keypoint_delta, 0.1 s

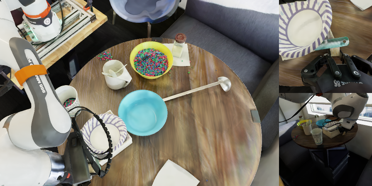R -157 765 105, 43 89 13, 28 0 -96, 31. Camera 786, 0 89 46, 100 0 0

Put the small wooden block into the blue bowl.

R494490499509500470492500529
